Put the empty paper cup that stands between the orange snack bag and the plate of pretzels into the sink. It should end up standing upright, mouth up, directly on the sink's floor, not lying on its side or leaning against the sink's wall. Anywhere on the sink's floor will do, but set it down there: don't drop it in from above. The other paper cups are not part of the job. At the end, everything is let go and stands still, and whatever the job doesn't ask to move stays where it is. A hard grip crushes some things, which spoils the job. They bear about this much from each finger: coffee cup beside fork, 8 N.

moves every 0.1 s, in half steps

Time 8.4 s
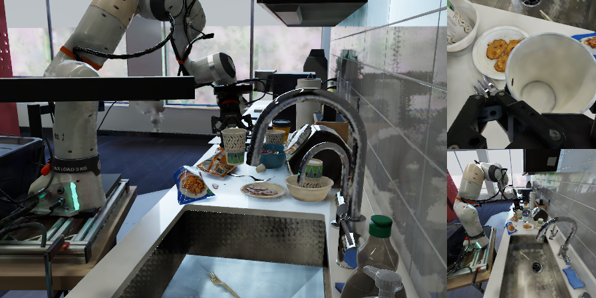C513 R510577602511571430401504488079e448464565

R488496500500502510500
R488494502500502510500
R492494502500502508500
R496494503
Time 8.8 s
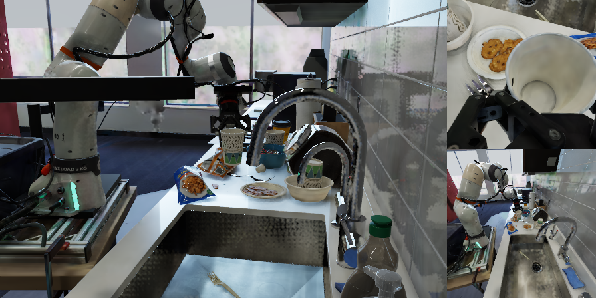C513 R509577602509571430401501489079e448464565

R501496504
R503498506
R503500504
R503502504
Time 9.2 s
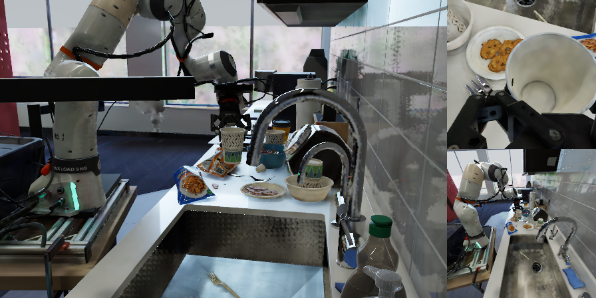C513 R509576602507571430401500489079e448464565

R500504502
R500506502
R500506502
R500506502
R500506502
R500504502
hold
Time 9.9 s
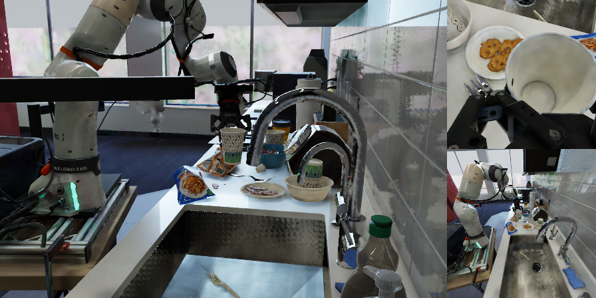C513 R509577602507571430401499489079e449464565

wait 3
R498498480
R494500458500502498500
R489500423500504498500
R485498391500508498500
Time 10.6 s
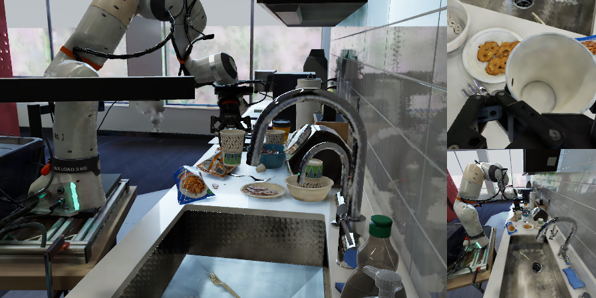C513 R508578598506570429400498490079e449463564

R480494355502510498500
R475492332505510495500
R467492311505510495500
R458490298505510495500
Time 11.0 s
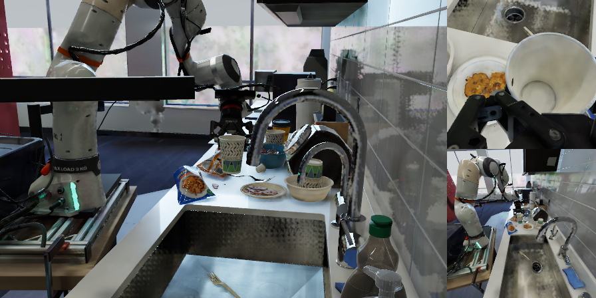C513 R507578577500569428400498497079e446456555

R455496293505510495500
R453502293505508495500
R456518295505506495500
R456534299505504495500
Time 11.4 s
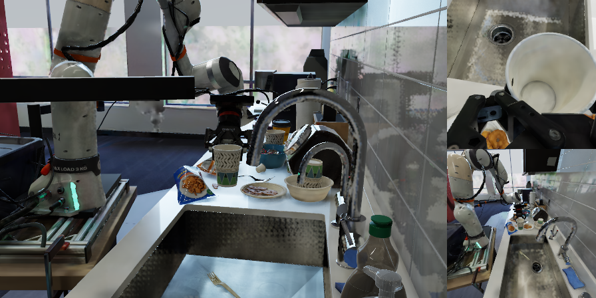C513 R504580551495569428400499505079e440449546

R456558309506502497500
R458574319506502497500
R459592331506504497500
R461604341506506497500
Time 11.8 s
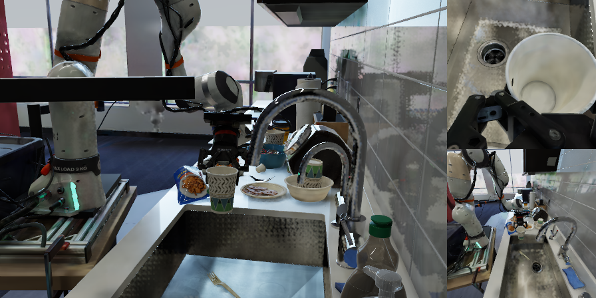C513 R500589523493569428400499509079e440447538

R462614346506506497500
R463622350504506497500
R464624358504506497500
R466622366506508497500
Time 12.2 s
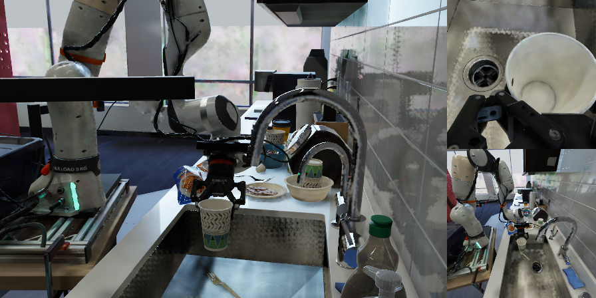C513 R496604499490569428401499513079e450453533

R471616385506508499500
R478612398506506499500
R488610427506504497500
R490612449506502497500
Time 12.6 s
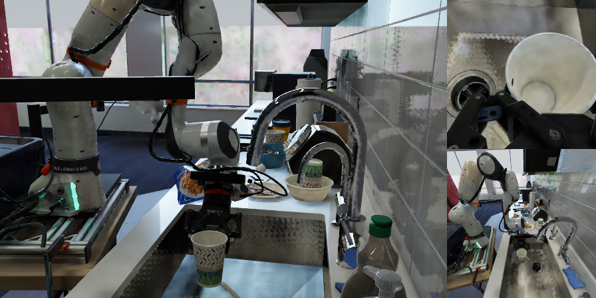C513 R492620480487569429401499517079e463464528

R491604475506500497500
R493598493506498499500
R496578511508498498500
R498562523507498496500
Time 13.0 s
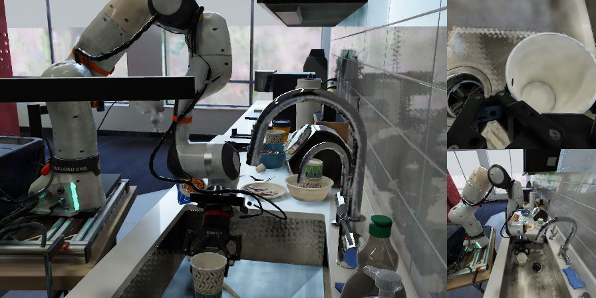C513 R492631477486568428402499518079e471474527

R500548531507498496500
R499538535506498497500
R497532535506498497500
R494528532506498499500
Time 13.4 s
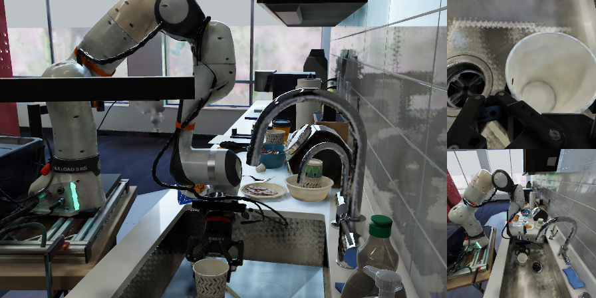C513 R493637481488569429401500517079e474479529

R491522526
R488518521
R487512515
R484510513
